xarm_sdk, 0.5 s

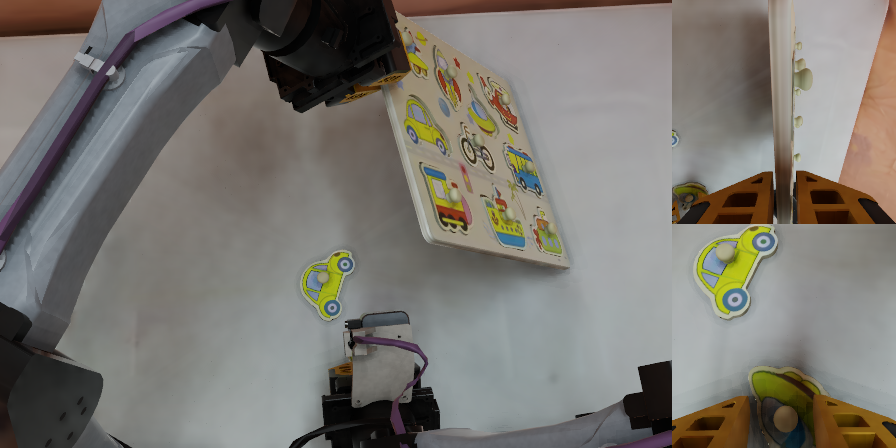R 99 -25 22, 65 4 -76, 4 -100 -2, 28. L 305 -40 241, 11 -54 -84, 15 -82 55, 7. Camera -5 15 810, 31 -2 -95, -6 -100 0
right.set_servo_cartesian([99.3, -24.8, 22.0, -178.3, -40.9, 1.2])
right.set_gripper_position(260)
left.set_servo_cartesian([305.1, -39.9, 241.1, 146.7, -0.5, 10.4])
left.set_gripper_position(64)

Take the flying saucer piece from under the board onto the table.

right.set_servo_cartesian([106.0, -23.3, 52.0, -178.9, -40.9, 3.5])
right.set_gripper_position(264)
left.set_servo_cartesian([305.1, -39.8, 241.1, 146.8, -0.5, 10.5])
left.set_gripper_position(14)
